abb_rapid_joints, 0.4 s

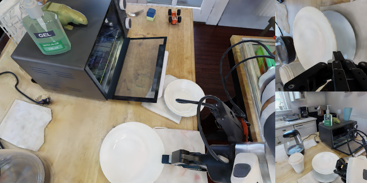R joints -1 11 44 -145 -106 138 52, 433 290 93, 74 -8 -67, -67 7 -74, 3. Camera 509 346 574, 2 -46 -89, -100 -7 1
MoveAbsJ [-0.7,11.2,43.8,-145.3,-105.5,138.3,51.5], vmax, fine, tool0;
g_MoveTo 3.0;

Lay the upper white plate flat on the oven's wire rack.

MoveAbsJ [-7.7,-6.0,38.1,-156.1,-106.7,149.4,54.6], vmax, fine, tool0;
g_MoveTo 0.0;
